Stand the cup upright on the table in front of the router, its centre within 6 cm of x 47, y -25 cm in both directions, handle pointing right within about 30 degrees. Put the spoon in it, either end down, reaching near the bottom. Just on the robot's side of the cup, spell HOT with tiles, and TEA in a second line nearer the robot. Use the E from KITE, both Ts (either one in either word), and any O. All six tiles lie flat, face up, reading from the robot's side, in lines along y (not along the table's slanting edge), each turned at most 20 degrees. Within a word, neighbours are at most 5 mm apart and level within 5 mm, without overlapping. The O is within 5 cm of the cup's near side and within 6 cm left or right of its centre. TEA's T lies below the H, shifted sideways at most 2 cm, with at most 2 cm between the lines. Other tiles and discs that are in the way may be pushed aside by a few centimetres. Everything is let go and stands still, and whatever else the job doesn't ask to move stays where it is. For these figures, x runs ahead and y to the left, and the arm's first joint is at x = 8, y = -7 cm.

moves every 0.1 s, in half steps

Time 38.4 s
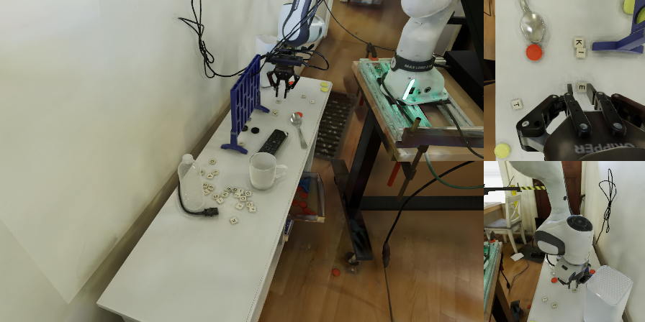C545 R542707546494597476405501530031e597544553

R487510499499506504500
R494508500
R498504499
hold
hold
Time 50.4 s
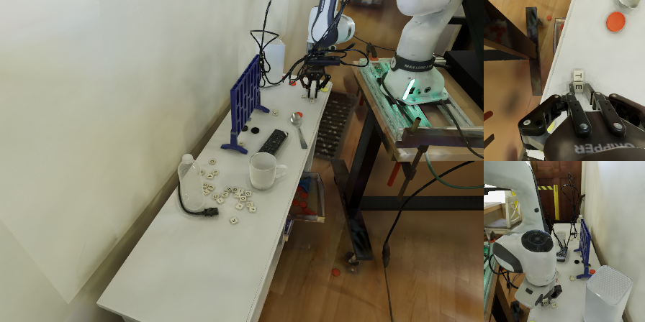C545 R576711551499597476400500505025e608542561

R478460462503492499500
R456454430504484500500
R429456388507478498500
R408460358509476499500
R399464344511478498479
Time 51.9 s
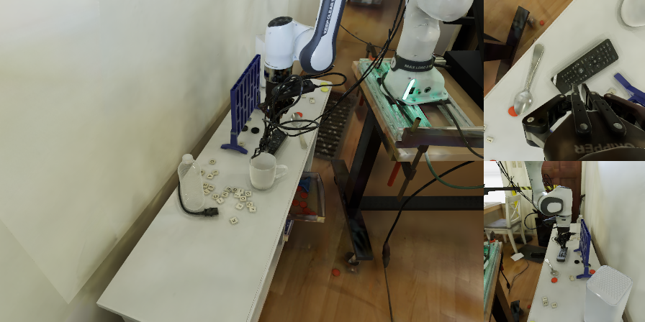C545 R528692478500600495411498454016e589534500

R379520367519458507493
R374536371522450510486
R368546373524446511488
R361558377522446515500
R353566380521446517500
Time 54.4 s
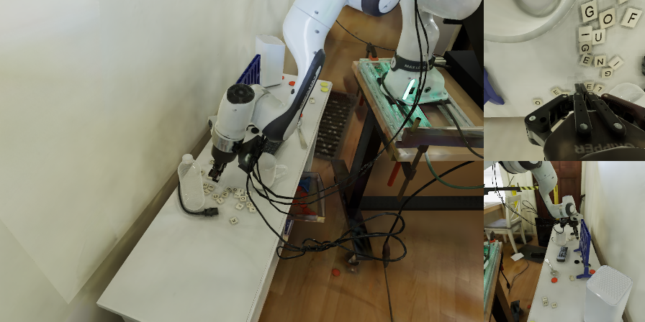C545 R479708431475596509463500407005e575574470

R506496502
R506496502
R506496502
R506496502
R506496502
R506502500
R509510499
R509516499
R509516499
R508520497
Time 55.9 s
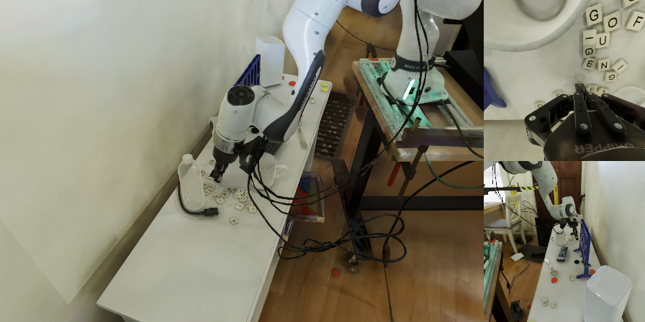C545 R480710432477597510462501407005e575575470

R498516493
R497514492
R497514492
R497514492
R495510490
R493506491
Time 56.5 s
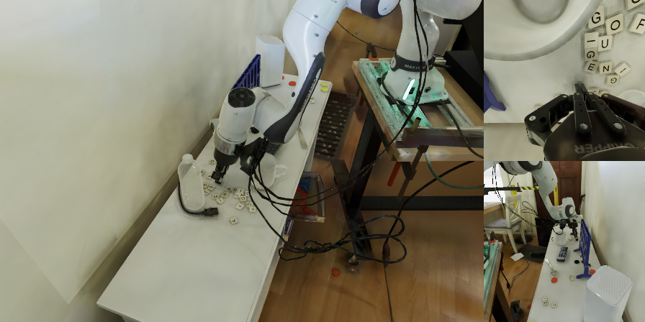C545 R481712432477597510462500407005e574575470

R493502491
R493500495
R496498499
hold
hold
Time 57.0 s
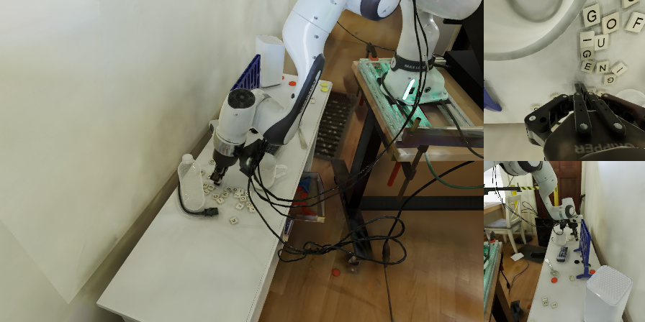C545 R480712431476597509463499407005e574577469

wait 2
R498500499
R496500494
R493500491
R492500486
R493502485
R496502483
R496504483
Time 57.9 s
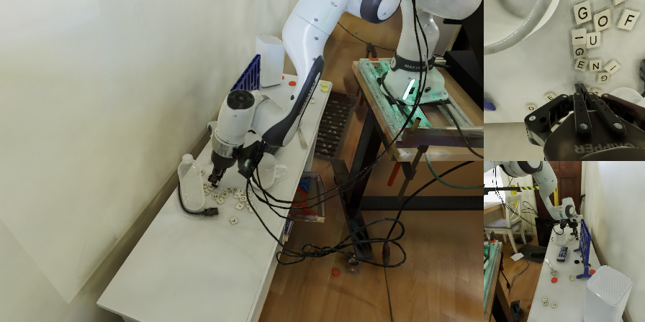C545 R478712428474596508463498407005e574578469

R497502484
R498502489
R500502494
R504498501
R504492506
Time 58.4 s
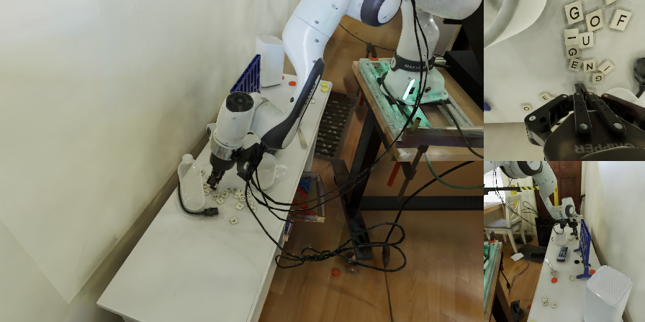C545 R477712426474596508463498407005e575579468

R506486507
R506478507
R506480507
R508480507504502495495
R510484508504502495514
R510486508504502495500
R512486509504502495500
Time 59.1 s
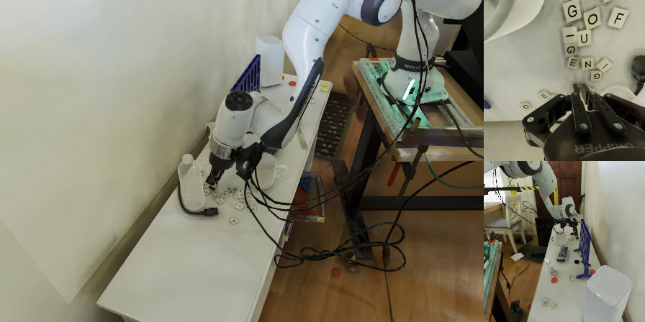C545 R477711426474596508463498407016e575579468

R512486509504502495493
R511486506504500495486
R509490504501500496488
R508494501
R508500501
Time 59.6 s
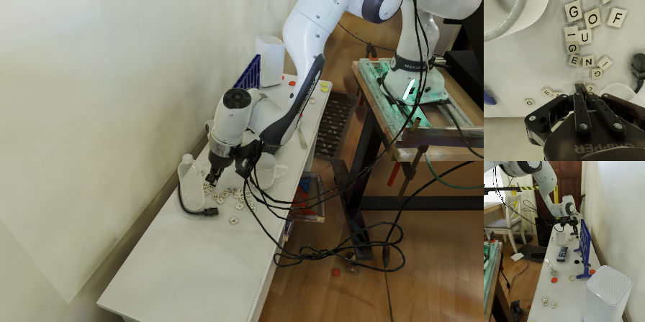C545 R477709427476596510462500407005e575578468

R507504503
R507504503
R504502501
hold
hold
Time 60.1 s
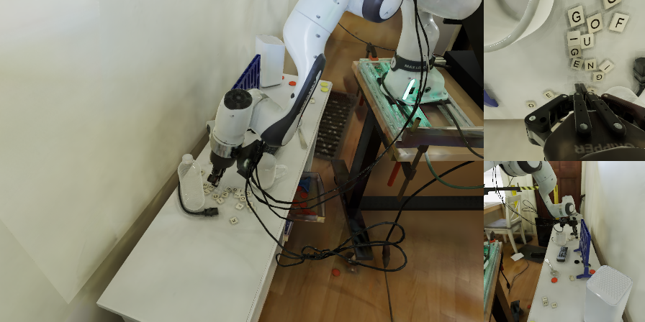C545 R478709427477597510462501407005e575577468

R496498500
hold
hold
hold
hold
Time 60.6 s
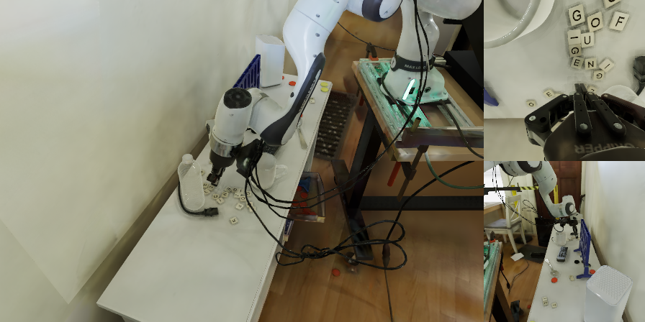C545 R478709427477597510463500407005e575577469

hold
hold
hold
hold
R508486501498506499495
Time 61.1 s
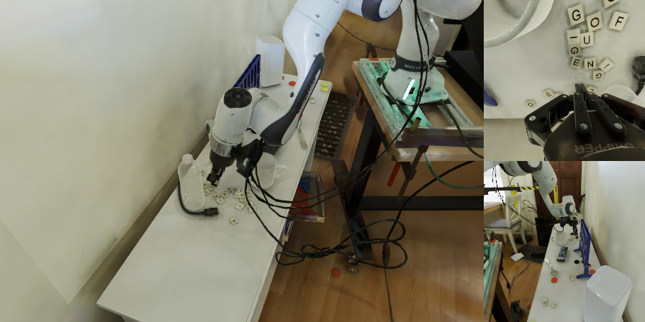C545 R478709427476597509463500407005e575576469

R516470502499510497514
R538424506495526492500
R560382510493538485500
R557382513485572473492
R546396513477598464486
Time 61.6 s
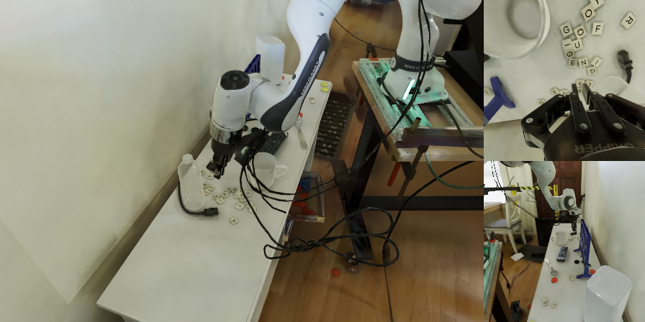C545 R483696427485599507444497417011e577567471

R524426511467618462516
R502456511460626464525
R465522508454630470526
R435576503450632475519
R420608497451622483510
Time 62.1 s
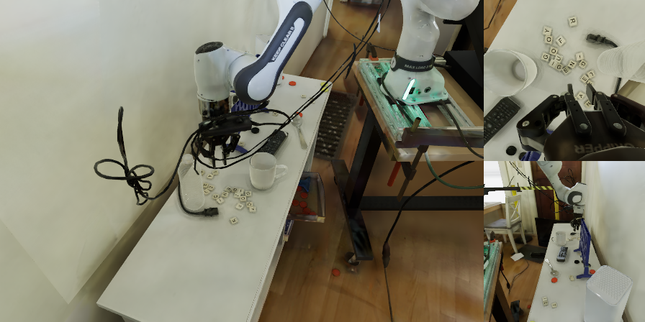C545 R481691430502598481402498479031e574564480

R410626489453614493500
R425610484465588497500
R439582479475566499500
R457546477485542499500
R466518476490526498500
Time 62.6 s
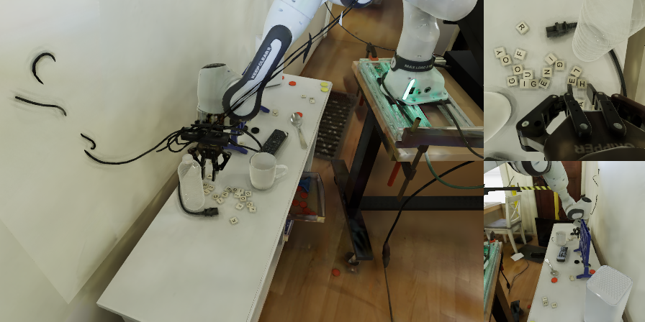C545 R473707430491593466403499523031e568577484

R473506481494516498500
R478502485496512499500
R482506491496510499500
R486510492497510497500
R488512493499508497500
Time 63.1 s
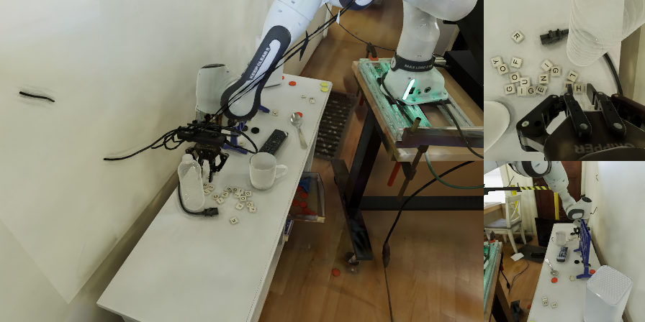C545 R471707429489593464404500528031e568579484

R491510495
R495508496
R500502496
R501498496
R503496499
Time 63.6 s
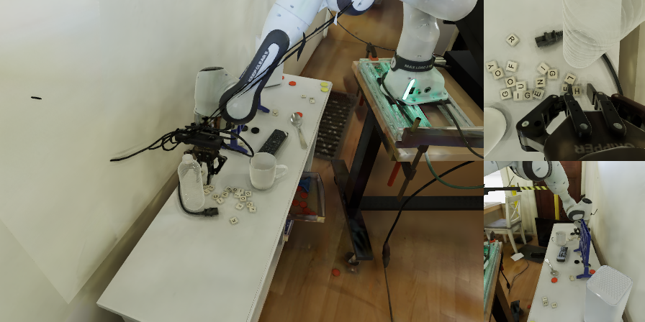C545 R469708428489592464405500530031e567582484

R504496501
R504498506
R503500508
R503500508
R502498505
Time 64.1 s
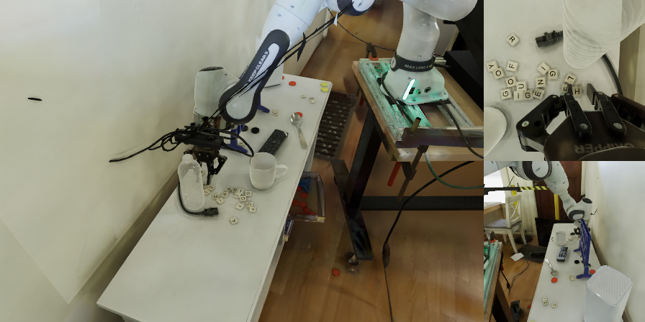C545 R469708428489593464404500529031e567582483

R503498503
R504498501
R504496501
R504504500
R503510499
R503514497500498500500
R503514499
R501518498
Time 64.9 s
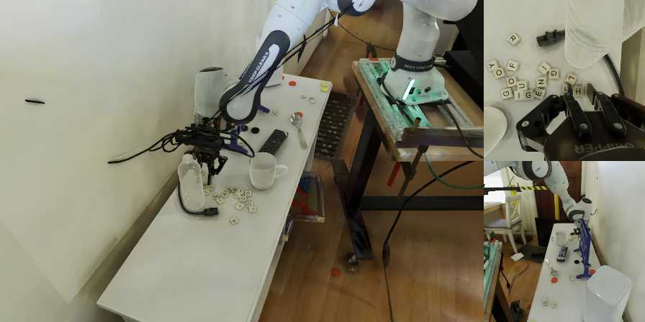C545 R470709428490593464404501529031e567582483

R500522500
R498522499
R496520499
R494516498
R492514499
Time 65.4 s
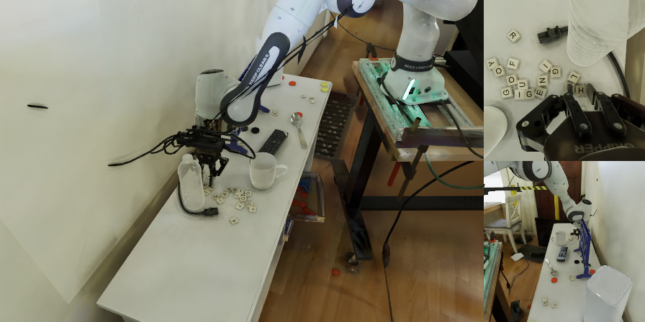C545 R471710428491593464404501529031e567583483

R490512498
R490510498
R490510498
R490510498
R490510498
R493508497
R494506498
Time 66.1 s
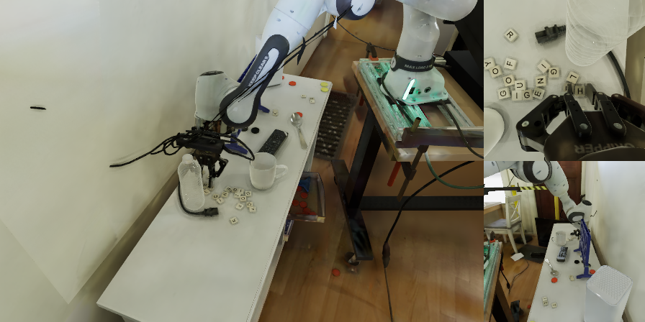C545 R470712428490593464404501529031e567584483

R496502499
hold
hold
hold
hold
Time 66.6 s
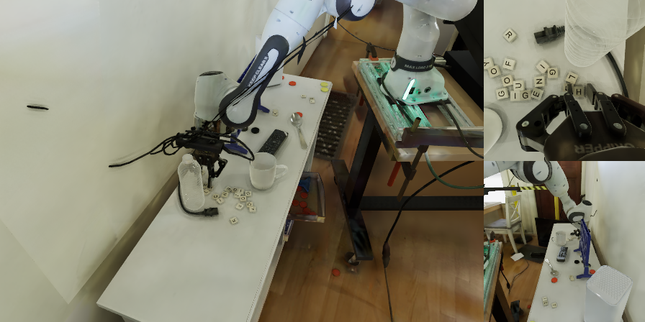C545 R470712428490593464404500528031e567585483

R501504498
R501504498
R501504498
R501504498
R501504498
R501504498
R501504498
R501504498
R501504498
R500504500
R502504501
R502504501
R502504501
R502504501
R502504501
R502504501
R504506501
R504506501
R504506501
R504506501
R504506501
R504506501
R504506501
R504506501
R504506501
R504506501
R504506501
R504506501
R504506501
R504506501
R503500503
R503494503
R507494511
R508494518
R508494518
R508498518
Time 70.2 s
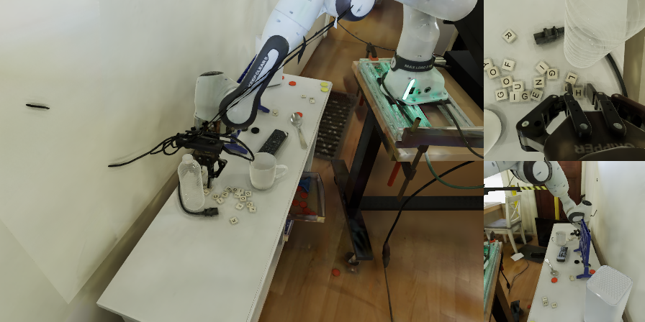C545 R469712427489593464404500529031e567585483

R507502520
R507504520
R507504520
R507504515
R507504511
R505504508
R505504504
R505504504
R505504504
R505504504
R505504504
R505504504
R505504504
R505504504
R505504504
R505504504
R505504504
R505504504
R505504504
R505504504
R504504501
R501506496
R501506492
R501506487
R499506485
R499506480
R499506485
R501506487
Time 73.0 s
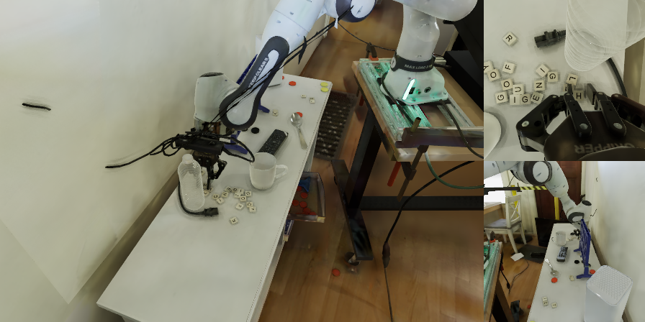C545 R469712426489592463404500528031e567586483

R501498492
R502488494
R503484499
R502480505
R505480510
R506482517
R507482520
R507482520
R507482520
R507482520
R507482520
R506482519
R506482513
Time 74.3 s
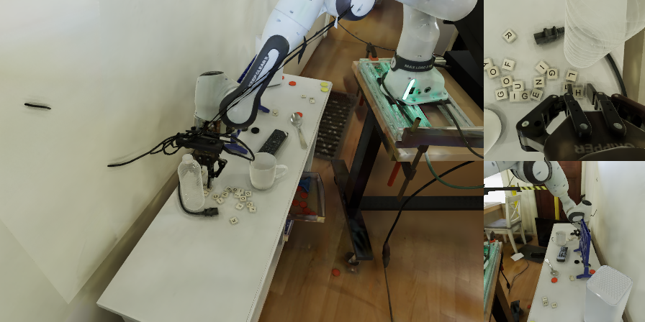C545 R469711428489593464404500528031e567584483

R505482504
R502484494
R502488490
R500494489
R502498490
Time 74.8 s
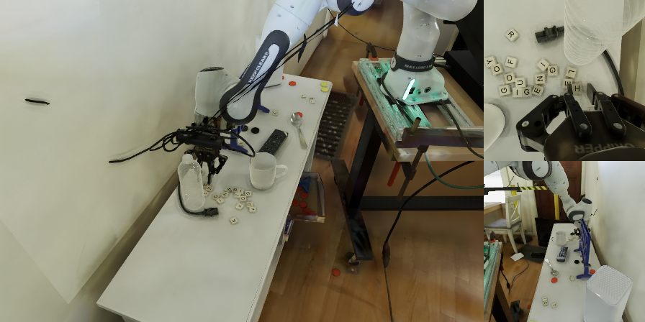C545 R470709429489593465404500528031e567582484

R501502492
R501502492
R500502494
R500502496
R499502497
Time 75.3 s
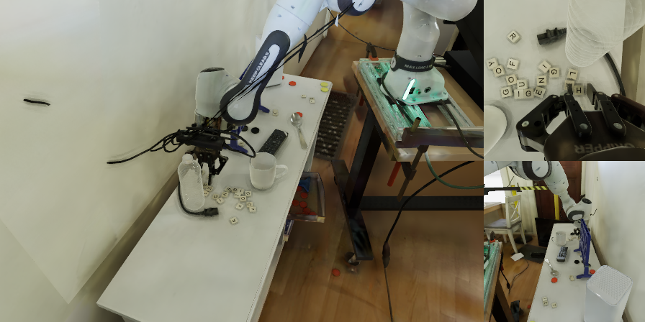C545 R470709428490593464404500529031e567582483

R496502499
R496502499
R496502499
R496502500
R496502500
R496502500
R496502500
R495508502
R493512506
R493514506
R493516506
R492518503
R492516503
R493514502
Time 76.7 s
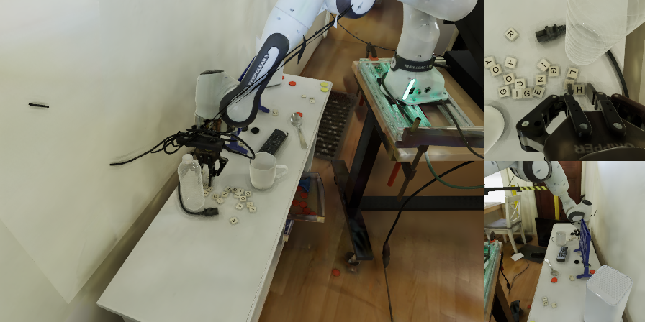C545 R470711429490593464404501529031e567583483

R493512502
R495508502
R495506502
R495506502
R495504502
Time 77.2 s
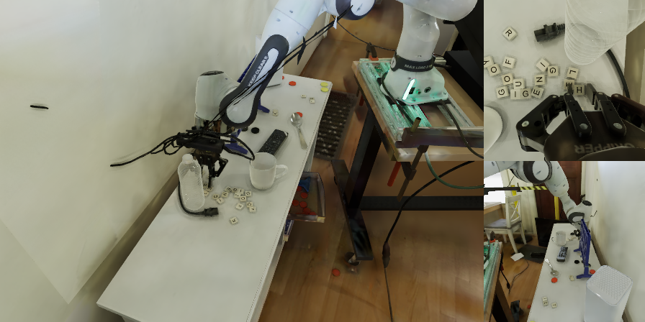C545 R470712429490593464404501529031e567584483

R495504502
R497504501
hold
hold
hold
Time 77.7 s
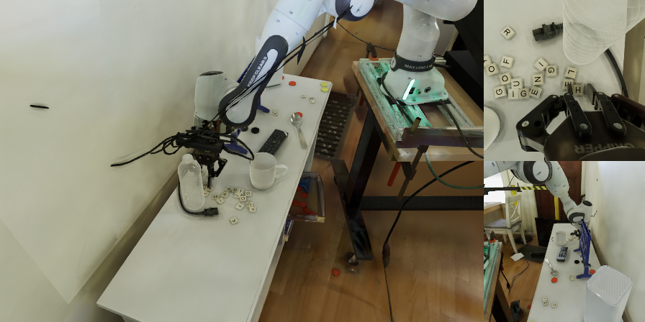C545 R469712429490593464404500528031e567585483

hold
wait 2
R502504501500502500468
R502504501500502500468
R502504501500502500472
R503506503500502500481
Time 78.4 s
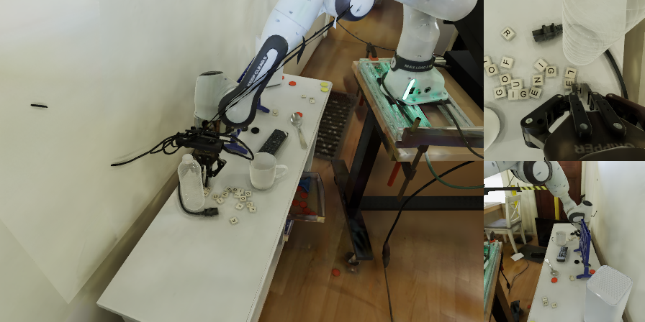C545 R469712429489593464404500529017e567584484

R502504501500500500482
R502504501500500500482
R502504501500500500482
R502504501
R502504501
R502504501
R502504501
R502488501
R502470501
R511426504500496500490
R521380508500492500490
R568356524500492500490
R615342540501494498490
R660350557
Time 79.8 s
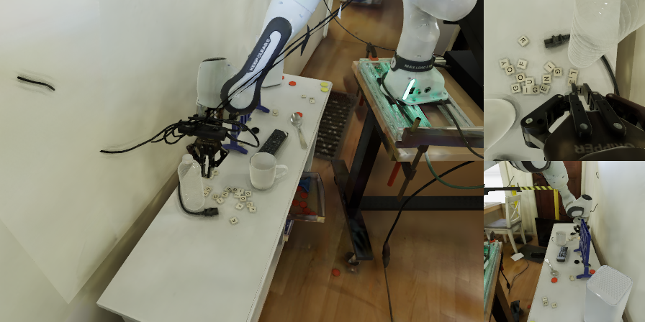C545 R473699429489592462404500527017e569571486

R691362572
R712384595505490498490
R725404613506482496490
R718424636508460497490
R698432648506442500490
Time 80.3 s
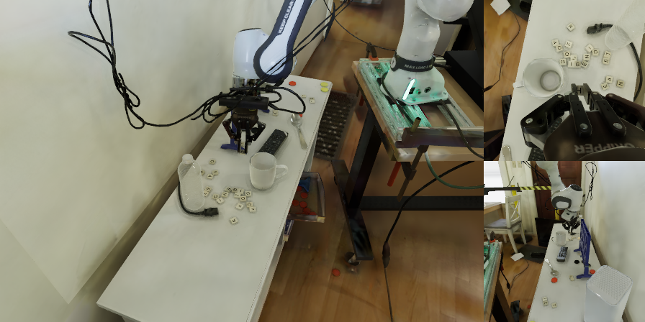C545 R504686442495592461401501515017e580544497

R676440657506430502490
R664448659504426501490
R651460660504422501490
R643470659504420501490
R631484661504420501490
